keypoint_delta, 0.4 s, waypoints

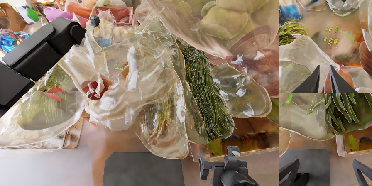R 277 531 17, 0 80 61, 100 0 0, 99. L -188 392 441, 23 89 40, 88 -1 -48, 19. Base. Camera 566, 0 87 50, 100 0 0

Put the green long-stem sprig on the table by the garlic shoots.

R500500500 L499497498505499499497499503 B500500500
